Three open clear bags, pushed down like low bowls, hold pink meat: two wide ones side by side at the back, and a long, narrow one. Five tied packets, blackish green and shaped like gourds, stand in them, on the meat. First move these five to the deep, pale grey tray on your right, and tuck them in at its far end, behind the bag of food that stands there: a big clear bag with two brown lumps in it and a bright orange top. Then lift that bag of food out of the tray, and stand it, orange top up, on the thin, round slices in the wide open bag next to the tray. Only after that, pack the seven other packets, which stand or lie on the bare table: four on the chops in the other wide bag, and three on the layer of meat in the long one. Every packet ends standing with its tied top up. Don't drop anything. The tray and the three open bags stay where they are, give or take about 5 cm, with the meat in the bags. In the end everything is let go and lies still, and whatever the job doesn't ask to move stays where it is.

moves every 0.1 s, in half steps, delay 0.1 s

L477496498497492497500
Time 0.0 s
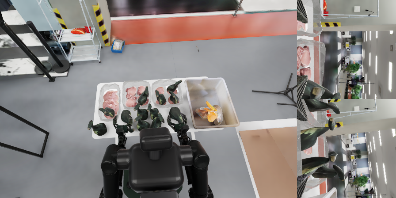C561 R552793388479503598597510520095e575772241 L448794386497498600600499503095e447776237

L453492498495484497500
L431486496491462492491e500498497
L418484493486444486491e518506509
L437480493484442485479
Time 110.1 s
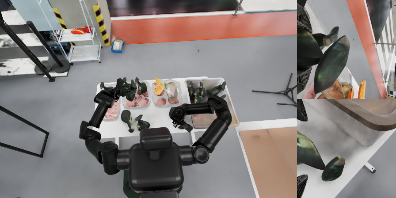C561 R572823379531589533438545436095e610711347 L468791444560549564576493435062e406756322

L482592473
L487582479
L492564488
L498542494
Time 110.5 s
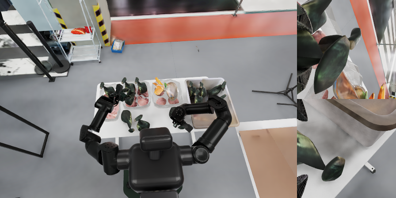C561 R572823379531589533438545436095e610711347 L464806441559549564576493435062e406759319

L503534495
L502522496498500501533
L505512496498502501533
L503506497498502501529
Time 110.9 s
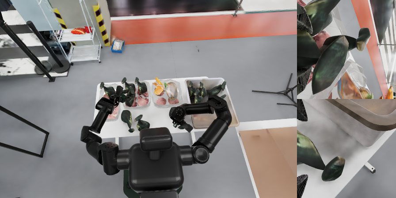C561 R572823379531589533438545436095e610711347 L465809441559549563575493435079e407760318

L502510496498500501515
L500512494
L502512493
L502508496
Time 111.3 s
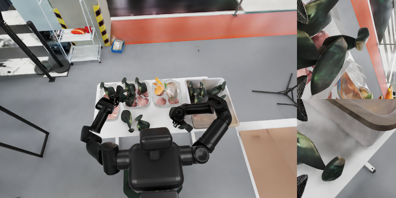C561 R572823379531589533438545436095e610711347 L465809440559550563576493435095e407760318

L500506497
hold
hold
hold
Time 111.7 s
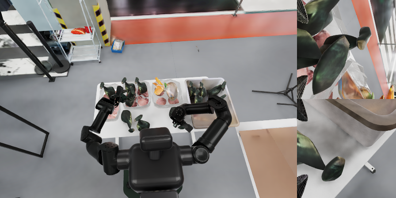C561 R572823379531589533438545436095e610711347 L465810440559550563575493435095e406760318

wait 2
L486488486
L471478472
L473454452498496501500
L491438437
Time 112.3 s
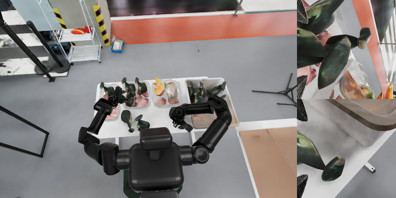C561 R572823379531589533438545436095e610711347 L461806434558551563577492436095e402759314

L529418426493492504500
L549414419485482507500
L565400413488486508489
L558402411487486506489
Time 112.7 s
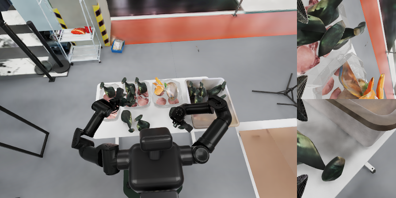C561 R572823379531589533438545436095e610711347 L469791417548561563584490446093e397756309

L538408402488500502481
L521408392490512498485
L496452390493524498490
L493492387495538494495
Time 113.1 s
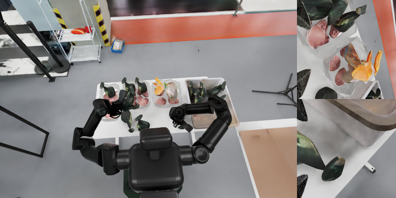C561 R572823379531589533438545436095e610711347 L476776394554565553578484440074e395755306

L492552392494550492500e435452403
L497582410494552490500e442446407
L500578426493544495500e460458437
L502584419492540496500e474468451
